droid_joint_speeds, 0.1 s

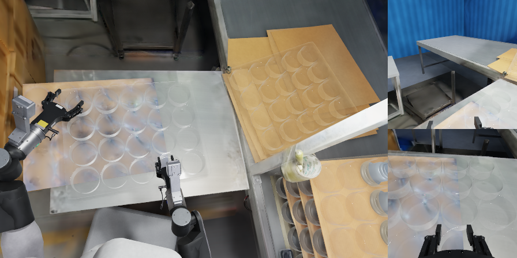R joints -21 10 -28 -128 2 44 -11, 390 -26 121, 82 31 -49, 36 -93 1, 42. L joints 6 13 -31 -127 -6 47 -44, 467 324 287, 93 -26 -25, -27 -96 -1, 70. Camera 148 48 1087, 37 -15 -92, 18 -96 23

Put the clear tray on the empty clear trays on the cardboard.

[-0.03, 0.01, -0.07, 0.08, -0.05, -0.08, -0.01, 0.42, 0.00, 0.00, 0.00, 0.00, 0.00, 0.00, 0.00, 0.00]
